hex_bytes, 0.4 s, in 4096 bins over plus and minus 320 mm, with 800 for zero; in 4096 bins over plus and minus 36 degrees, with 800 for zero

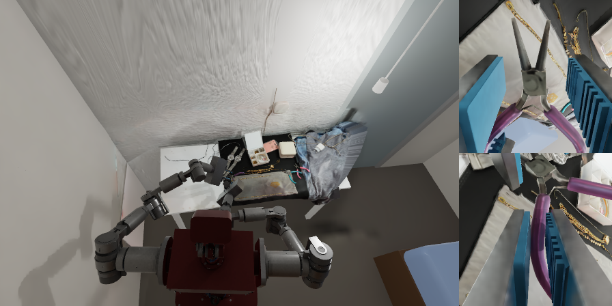R 53 1200 562, 16 65 74, 69 -61 39, 9. L 27 1205 615, 57 80 21, 32 -45 84, 36. Camera 1321, 2 84 54, 100 -3 0

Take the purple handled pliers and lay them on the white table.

800800800800800800FFF7FD8078148008008008E9
